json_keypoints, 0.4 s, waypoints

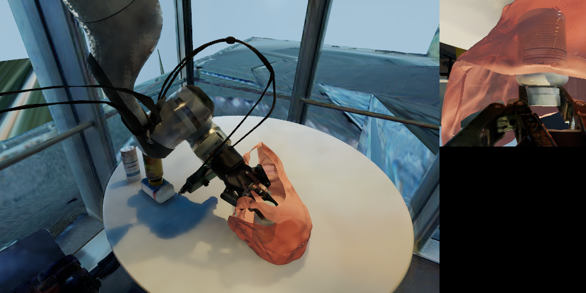R 545 -198 102, 0 -88 -47, 100 0 -1, 37. Camera 163 -389 525, 64 56 -53, 67 -75 1
{"arm": {"points": [544.8, -92.0, 158.3, 516.0, -197.8, 101.8, 573.4, -197.7, 101.5]}}

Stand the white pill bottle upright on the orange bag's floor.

{"arm": {"points": [546.1, -92.0, 149.5, 536.3, -197.8, 92.8, 556.7, -197.7, 92.8]}}
